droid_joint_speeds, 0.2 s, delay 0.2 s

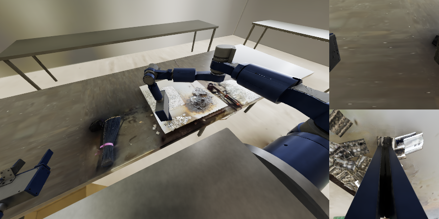R joints -8 86 1 -61 81 105 -6, 449 -223 47, -15 -29 -94, 89 -46 0, 0. L joints -71 -12 166 -153 76 83 -104, 450 398 135, 93 0 -36, -1 -100 -1, 86. Torso joints 557. Base. Head -25 50. Camera 114 -28 594, 58 -28 -76, -42 -91 0

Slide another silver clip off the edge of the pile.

[-0.02, 0.04, 0.00, 0.05, -0.02, -0.01, -0.01, 1.00, 0.00, 0.00, 0.00, 0.00, 0.00, 0.00, 0.00, 0.00, 0.000, 0.000, 0.000, 0.00, 0.00, 0.00]
